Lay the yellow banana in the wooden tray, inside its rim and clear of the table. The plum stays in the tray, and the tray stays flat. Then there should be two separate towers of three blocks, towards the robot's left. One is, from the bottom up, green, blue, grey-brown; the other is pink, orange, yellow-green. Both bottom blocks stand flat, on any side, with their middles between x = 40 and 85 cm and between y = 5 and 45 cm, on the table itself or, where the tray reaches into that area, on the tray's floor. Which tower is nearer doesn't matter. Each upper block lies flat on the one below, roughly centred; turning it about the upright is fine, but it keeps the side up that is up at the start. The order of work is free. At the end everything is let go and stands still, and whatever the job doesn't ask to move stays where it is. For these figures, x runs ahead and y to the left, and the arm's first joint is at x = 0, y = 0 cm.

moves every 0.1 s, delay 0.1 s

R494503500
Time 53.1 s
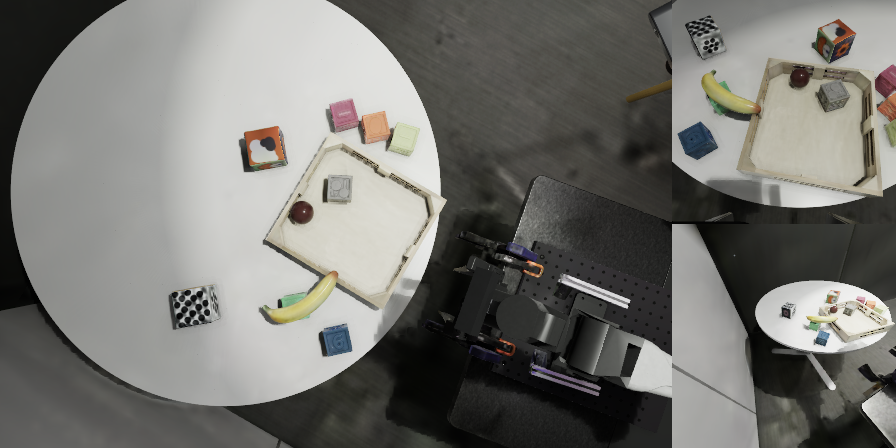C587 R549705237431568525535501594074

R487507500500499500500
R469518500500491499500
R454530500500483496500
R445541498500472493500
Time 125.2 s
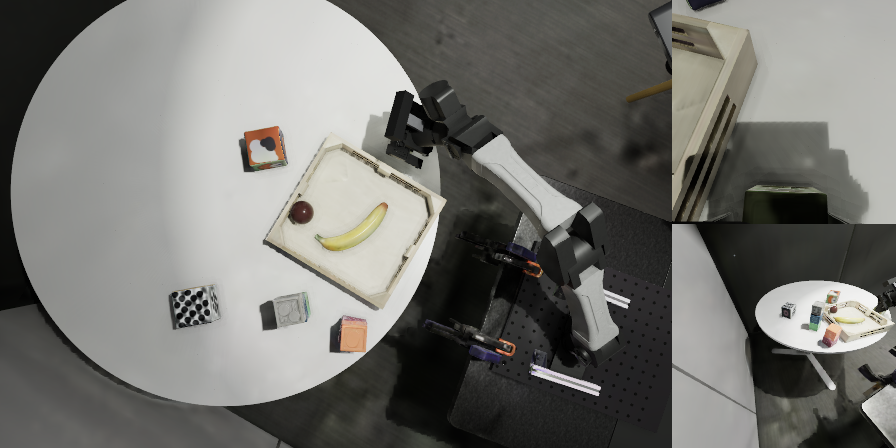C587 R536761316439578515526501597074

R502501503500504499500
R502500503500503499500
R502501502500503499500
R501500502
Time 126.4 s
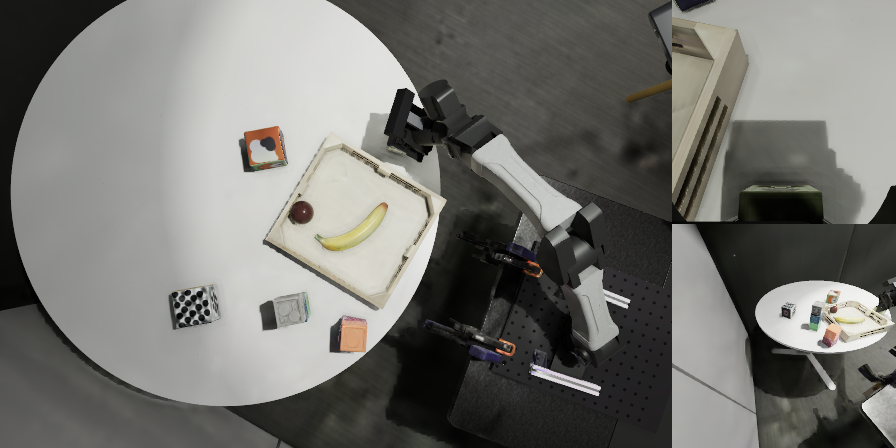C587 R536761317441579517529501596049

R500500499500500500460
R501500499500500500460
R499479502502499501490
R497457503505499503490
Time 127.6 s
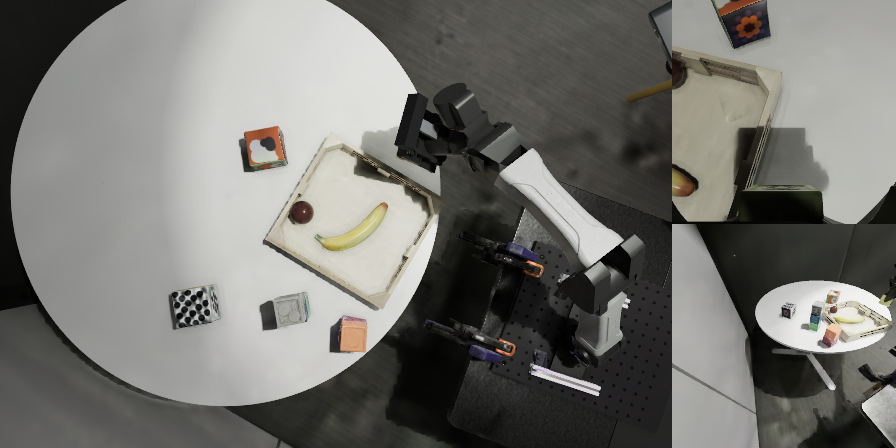C587 R537736304439577517525499597049

R492485413499495499490
R495483417499496500490
R496477420500498502490
R497473420501498503490
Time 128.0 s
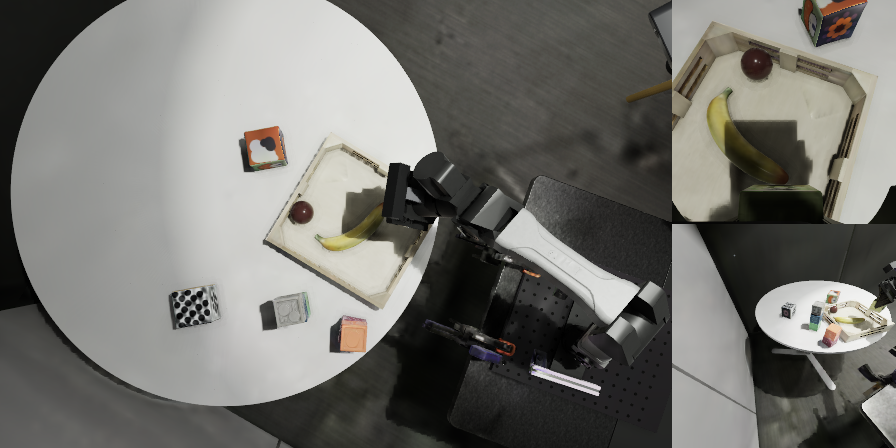C587 R531734274440579508514501599049

R497474419500498502490
R497476418500498501490
R497479420500499500490
R499482420499500500490
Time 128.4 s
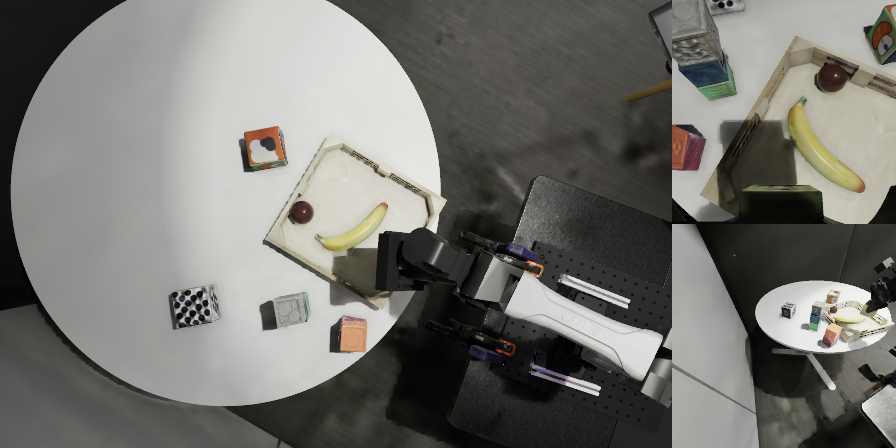C587 R527727246438578503505501600049

R491480427499502502490
R484477433499503504490
R479486449500505504490
R473492463500505505490
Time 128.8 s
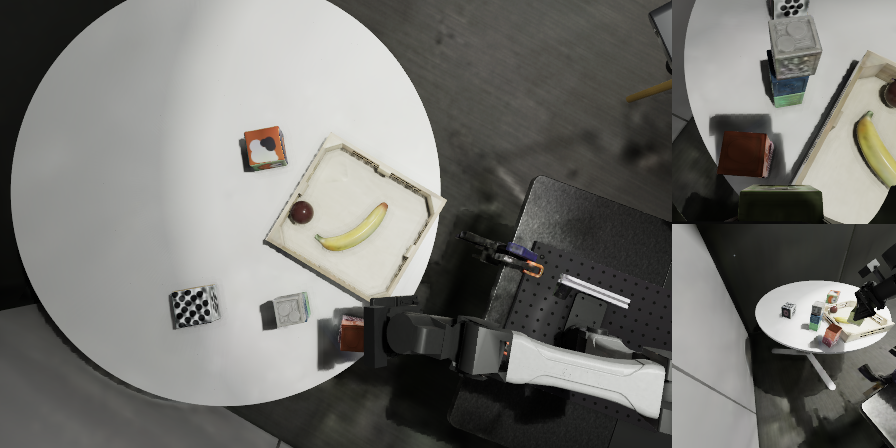C587 R522724218438578498498501600049

R481506482500506501490
R492517494500506496490
R499511501500505497490
R499500502500504500490
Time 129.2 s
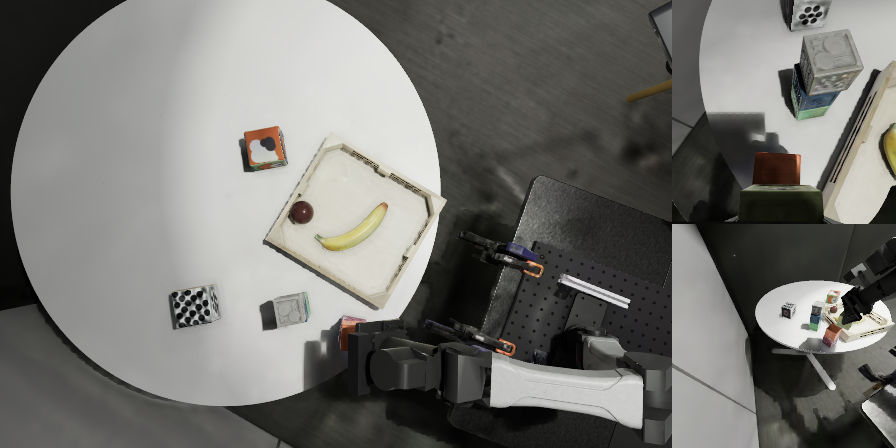C587 R516727211439579500501501600049

R500494501
R500493501
R500493500
R500493500
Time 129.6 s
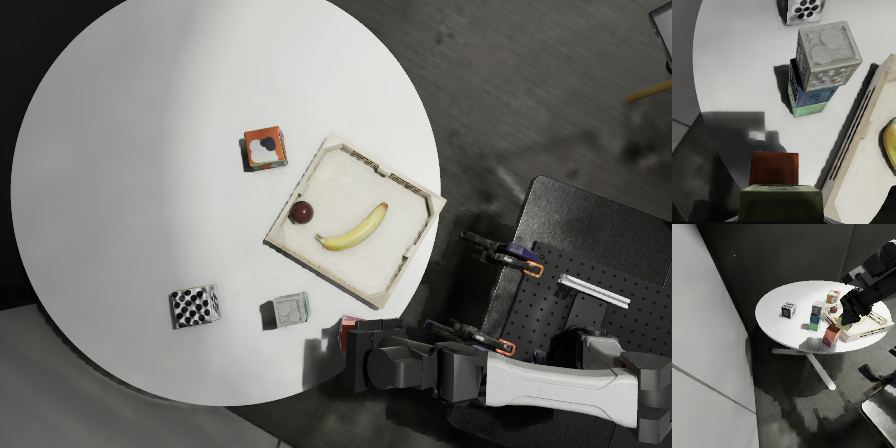C587 R516728211439580501503501600049

R500493500
R500493500
R499493500
R500494500
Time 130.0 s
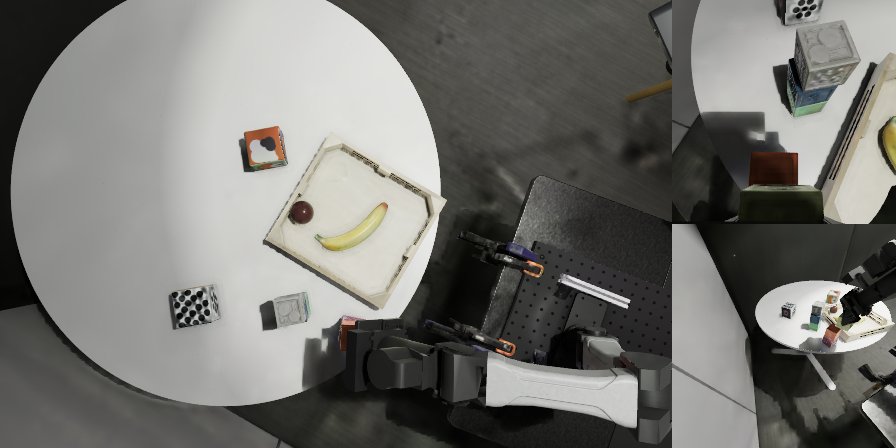C587 R516728211439580502504501600049

R500494500
R500494500
R500495500
R500495500
R500496500
R500498500
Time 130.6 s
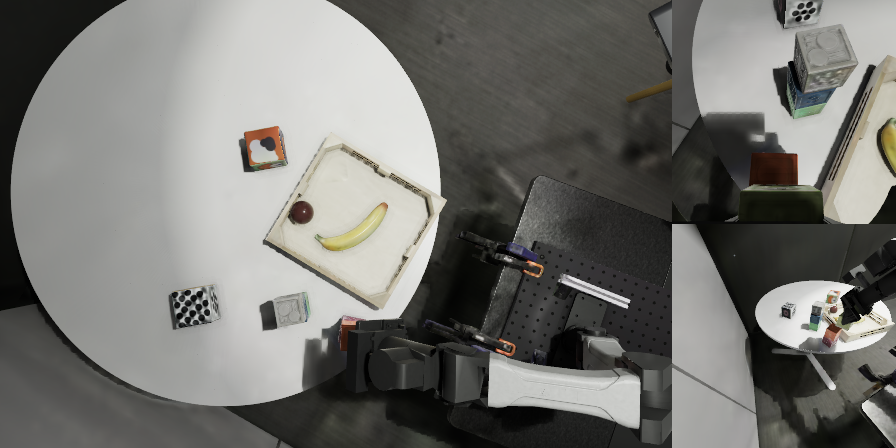C587 R516727211439579502504501600049

hold
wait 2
R494500498
R488500497
R481504495
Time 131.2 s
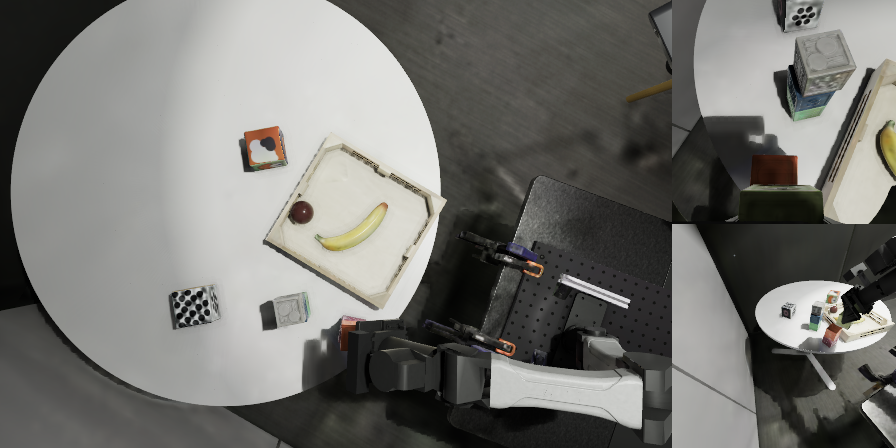C587 R515725211437578502504501600049

R478515495500500497490
R484533496500500493490
R491543498500501492490
R497542500500501493490
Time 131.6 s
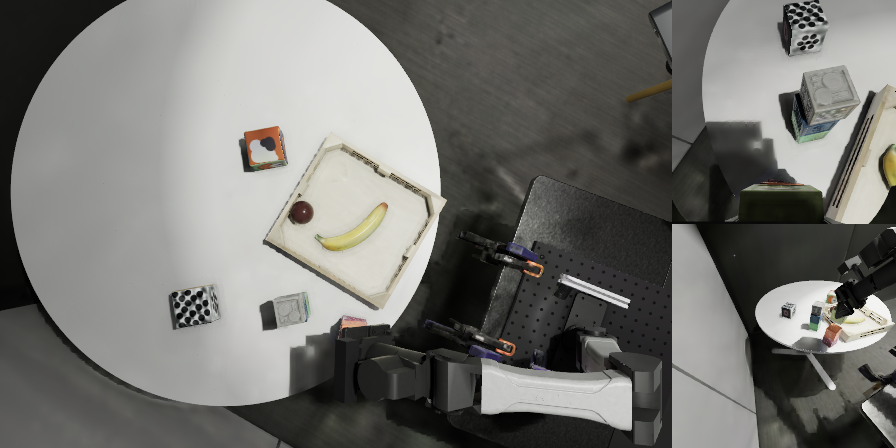C587 R508723209434575501503501600049

R498538500500501495490
R503538500500501493490
R507540500499500491490
R508538500499500491490
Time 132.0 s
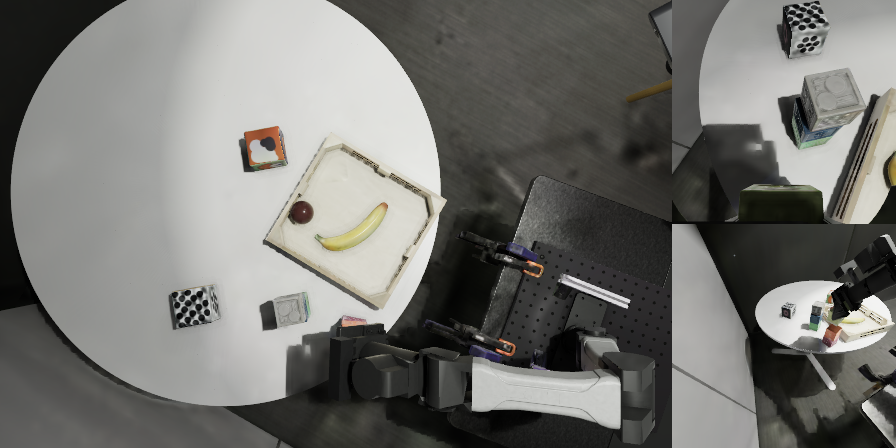C587 R506725209433574502503500600049

R507536500500500492490
R507535500500500492490
R507534500499500492490
R507533500499500492490
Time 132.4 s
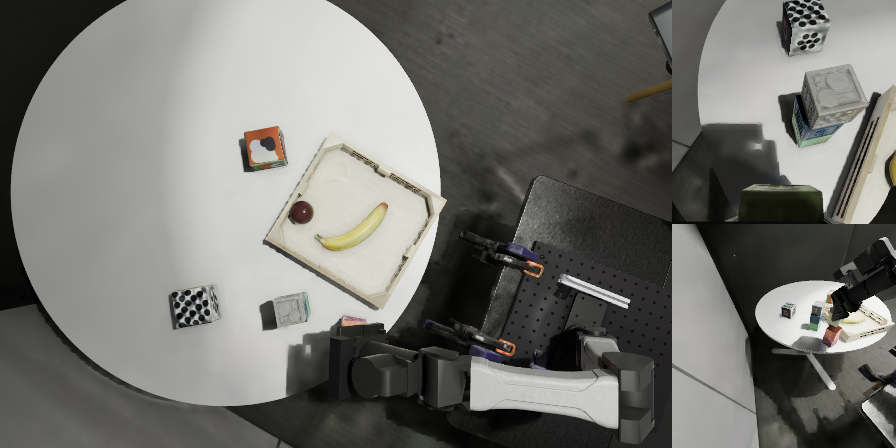C587 R506726209433575502503500600049

R506529500500500493490
R504517500500500496490
R501505500
hold
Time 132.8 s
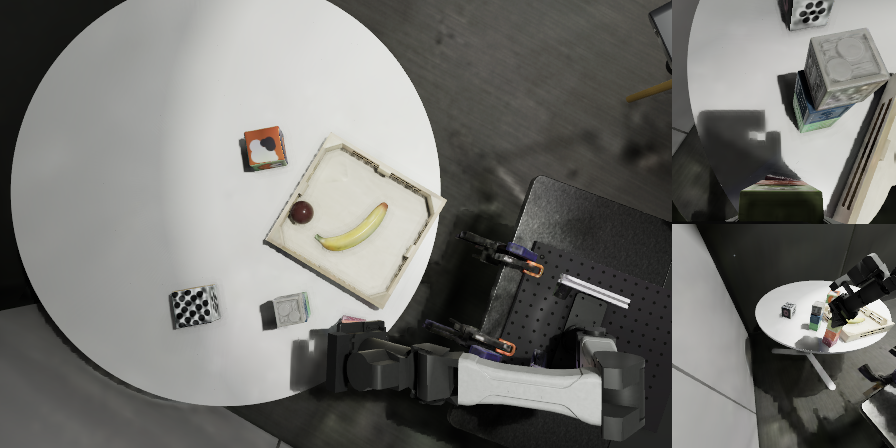C587 R508734209439579502503500600049

hold
hold
R500499500500500500525
R500499500500500500525
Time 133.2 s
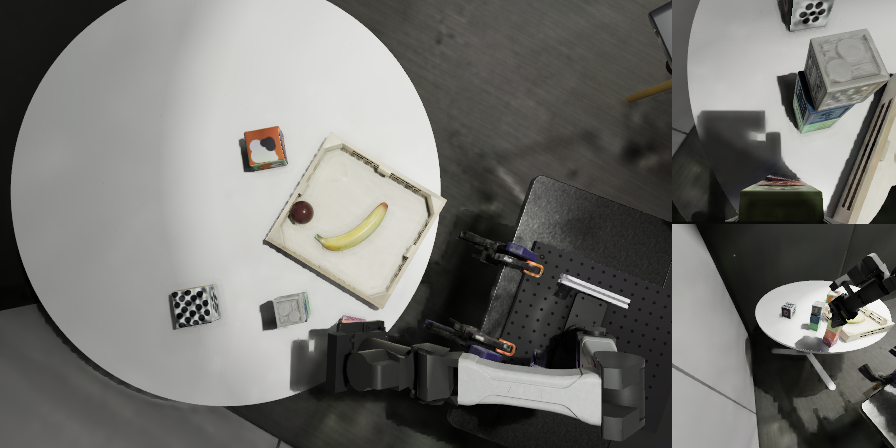C587 R508734209438579502503500600049

R500499500500500500524
hold
hold
hold
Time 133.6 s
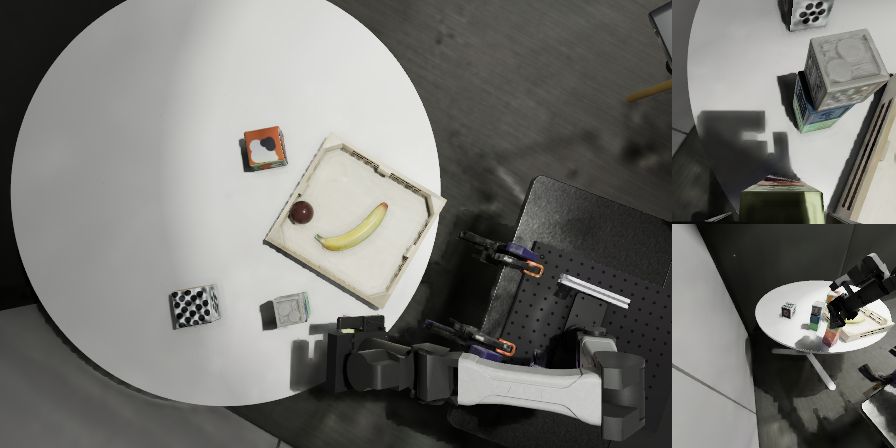C587 R508734209438579502503500600074

hold
R502480500500500503500
R505462500500500506500
R518447500500500506500
R527433499500500508500
R533445499500500506500
R537468498500500502500
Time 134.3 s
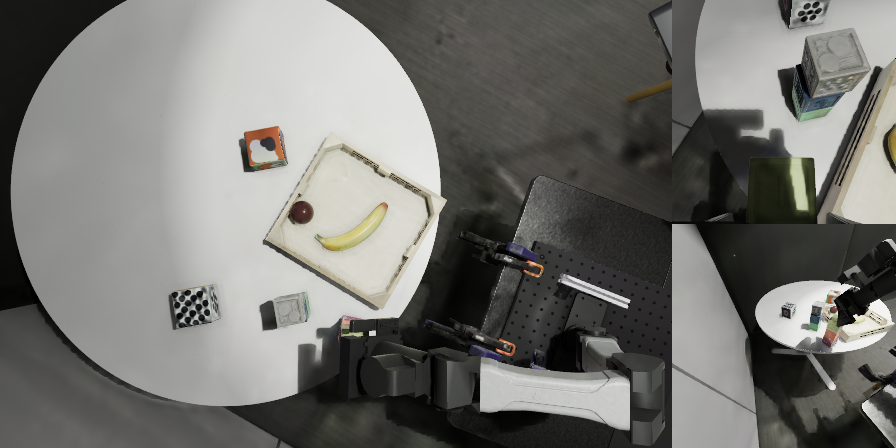C587 R515724209438579502503500600074

R533490498
R527500498500500497500
R516497499
R510491499
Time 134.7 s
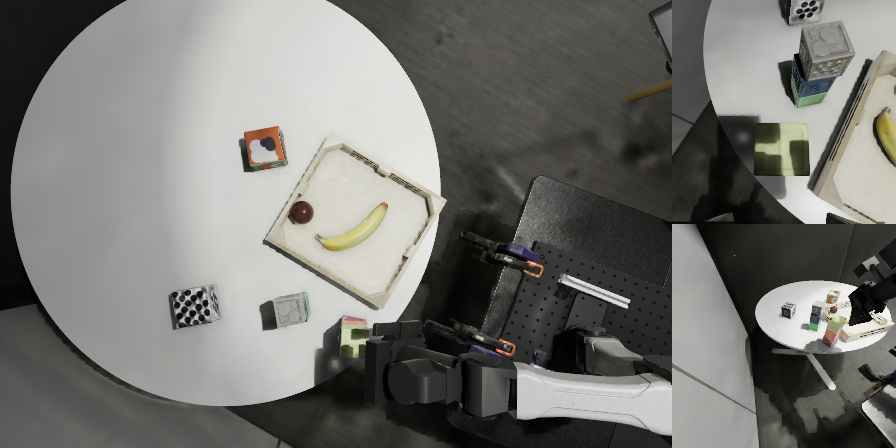C587 R524721209440580502503500600074

R506488499
R505489499
R505491499
R503492499
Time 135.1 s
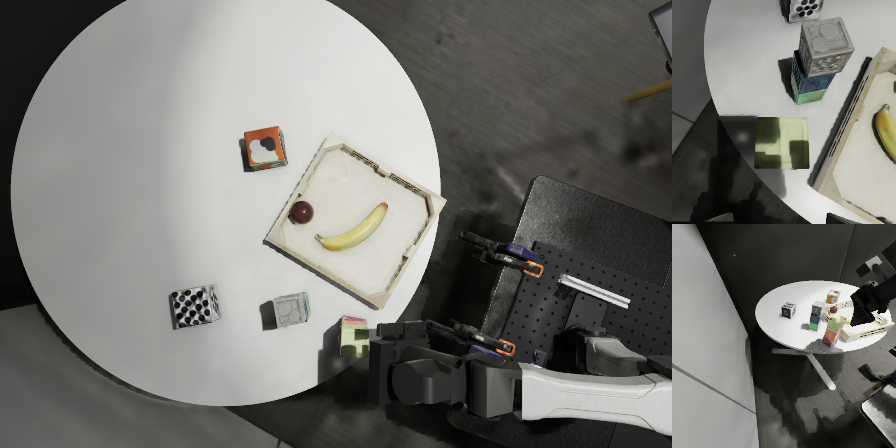C587 R525720208439579502503500600074

R502495499
hold
hold
hold
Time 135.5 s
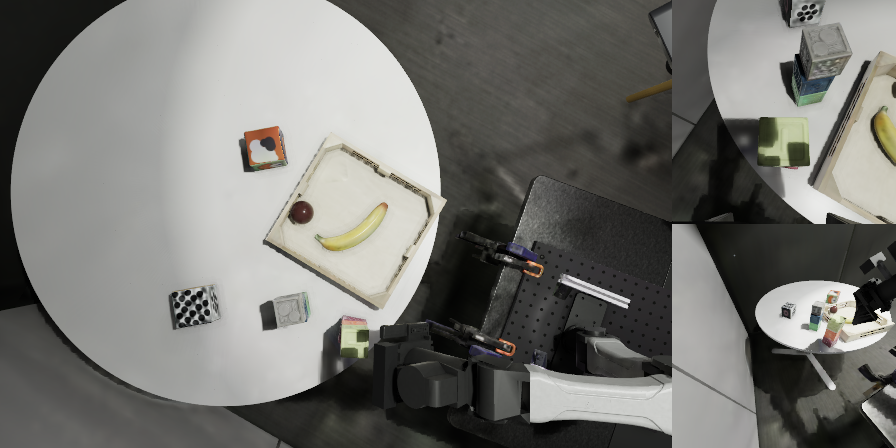C587 R525718208438579501503500600074

hold
hold
hold
hold
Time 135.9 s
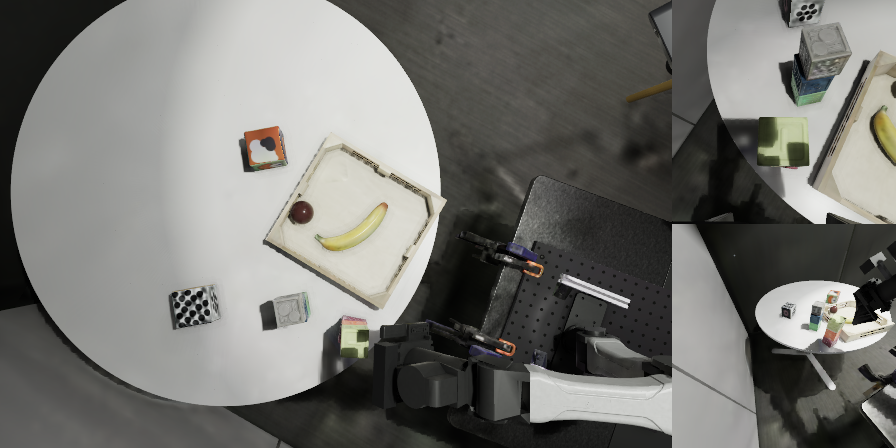C587 R526718208438579502503500600074

hold
hold
hold
hold
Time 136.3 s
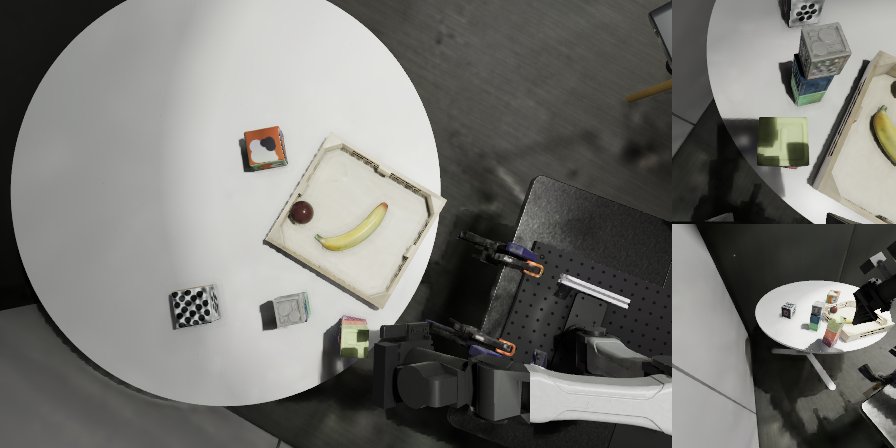C587 R526718208438579502503500600074

hold
hold
hold
hold
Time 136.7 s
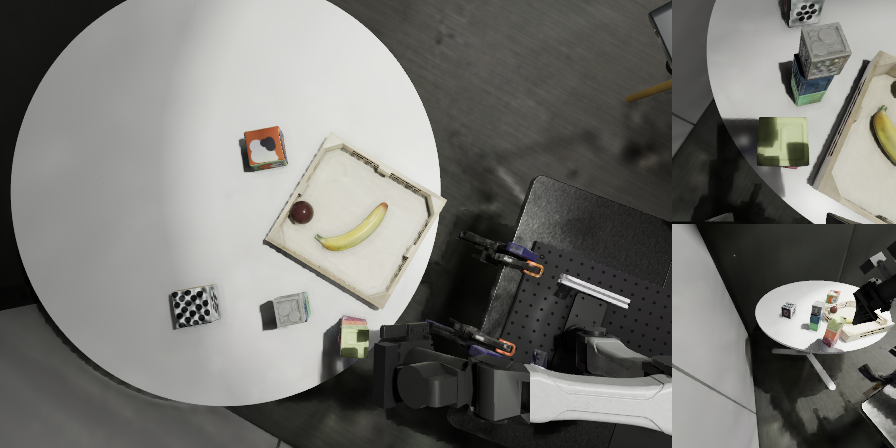C587 R526718208438579502503500600074

done
